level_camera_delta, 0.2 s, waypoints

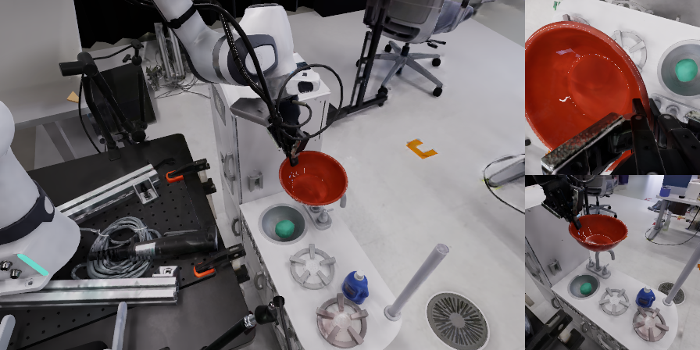R 72 599 592, 20 94 -29, -58 35 73, 7. Camera 965, 0 74 67, 100 0 0

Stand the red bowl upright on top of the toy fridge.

R492449574500500497494
